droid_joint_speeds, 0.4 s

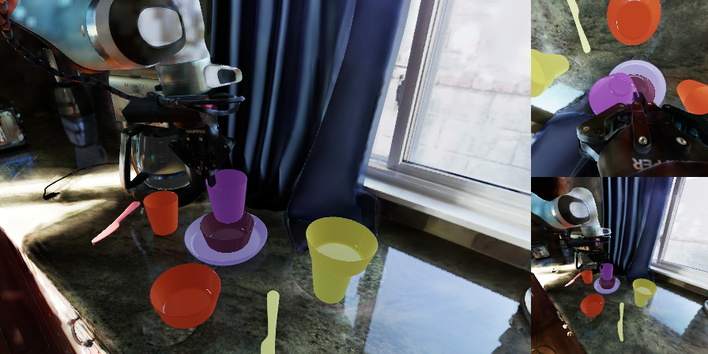R joints -8 -3 13 -124 -8 126 -11, 543 22 185, 7 -12 -99, -34 93 -14, 3. Camera 193 -407 481, 68 57 -47, 64 -76 1

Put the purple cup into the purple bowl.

[0.07, 0.20, 0.04, 0.15, -0.08, 0.03, 0.16, 1.00]
